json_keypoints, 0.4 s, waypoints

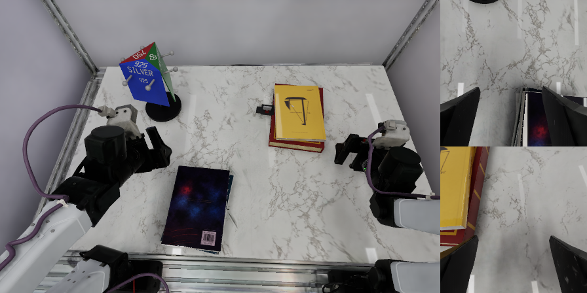R 359 -319 62, 94 -4 -34, -7 -99 -9, 88. L 293 240 135, 81 -12 -57, 3 -97 25, 76. Camera -3 24 704, 48 7 -87, 5 -100 -5
{"right": {"points": [245.9, -314.6, 103.1, 362.6, -265.7, 67.1, 354.8, -372.6, 57.6]}, "left": {"points": [195.6, 254.5, 204.4, 294.4, 193.5, 147.6, 291.1, 286.3, 123.3]}}

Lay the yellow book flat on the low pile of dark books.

{"right": {"points": [285.3, -352.5, 136.6, 387.7, -273.5, 112.6, 394.0, -369.5, 64.4]}, "left": {"points": [272.7, 180.0, 204.7, 359.1, 101.5, 160.3, 382.4, 165.4, 146.8]}}
